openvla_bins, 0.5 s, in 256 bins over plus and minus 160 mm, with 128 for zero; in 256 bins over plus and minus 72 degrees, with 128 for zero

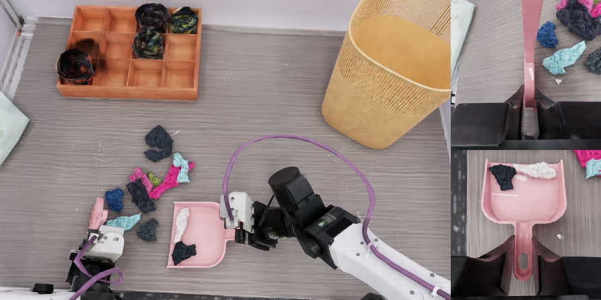R 27 171 796, -79 22 58, 5 -91 41, 25. L -273 192 785, -16 -64 75, 90 22 38, 10. Camera 863, 2 -40 -92

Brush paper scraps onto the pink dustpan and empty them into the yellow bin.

128 128 128 128 128 128 0 128 128 128 128 128 128 0
